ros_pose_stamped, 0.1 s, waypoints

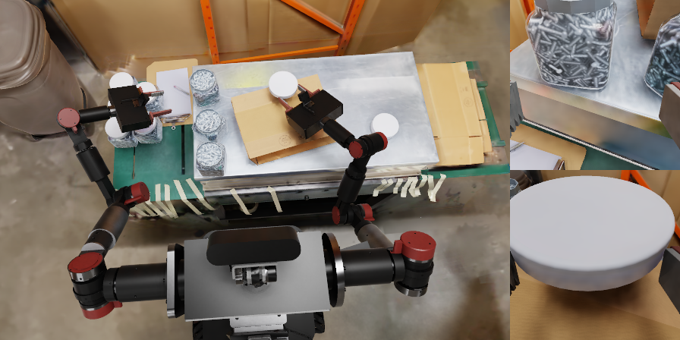R 529 -149 339, 79 49 -37, 53 -85 1, 69. L 570 268 268, 33 -86 -38, -93 -36 0, 67. Camera -6 -3 1303, 29 -2 -96, -7 -100 0
right_pose: {position: {x: 0.5293, y: -0.1491, z: 0.3387}, orientation: {x: -0.795, y: -0.229, z: -0.541, w: 0.150}}
right_gripper: {position: 0.0689}
left_pose: {position: {x: 0.5700, y: 0.2683, z: 0.2681}, orientation: {x: 0.686, y: -0.470, z: 0.459, w: 0.314}}
left_gripper: {position: 0.0667}

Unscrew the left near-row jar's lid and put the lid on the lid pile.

right_pose: {position: {x: 0.5191, y: -0.1854, z: 0.3369}, orientation: {x: -0.786, y: -0.255, z: -0.538, w: 0.166}}
right_gripper: {position: 0.0634}
left_pose: {position: {x: 0.5700, y: 0.2690, z: 0.2687}, orientation: {x: 0.686, y: -0.469, z: 0.459, w: 0.313}}
left_gripper: {position: 0.0665}
